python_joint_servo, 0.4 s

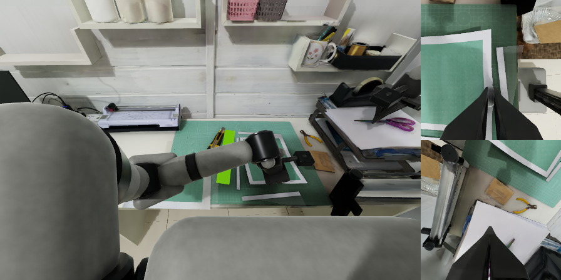R joints -62 80 -51 -80 2 -36 -85, 446 -444 241, -3 8 -100, 91 41 1, 0. L joints -29 11 -68 -118 -3 76 -37, 344 -172 63, 0 -47 -88, -100 0 0, 9. Torso joints 595. Base. Camera 63 61 547, 70 0 -72, 0 -100 0
right.servo_j([-1.077, 1.400, -0.883, -1.389, 0.027, -0.637, -1.478])
right.gripper.move(0.000)
left.servo_j([-0.502, 0.196, -1.188, -2.067, -0.046, 1.319, -0.642])
left.gripper.move(0.009)
torso.move(0.595)
base.move(0.000, 0.000, 0.000)

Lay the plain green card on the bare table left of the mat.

left.servo_j([-0.560, 0.239, -1.058, -2.223, 0.072, 1.359, -0.685])
left.gripper.move(0.000)
